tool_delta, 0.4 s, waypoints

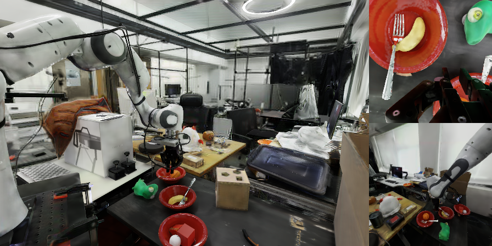R -72 443 860, -9 98 -19, -87 2 49, 23. Camera 564, 0 21 98, 100 -1 0

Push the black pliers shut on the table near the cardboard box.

R523444498500496499558
